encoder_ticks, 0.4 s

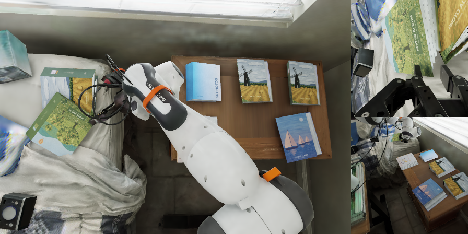R joints 25 78 4 -57 69 115 120, 559 526 38, -34 82 -46, 50 -26 -83, 32. Camera 427 323 876, 15 -9 -98, -5 -100 8
2337,2936,2097,1394,2834,3351,3412,32

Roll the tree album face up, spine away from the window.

2335,2931,2098,1384,2842,3356,3404,0
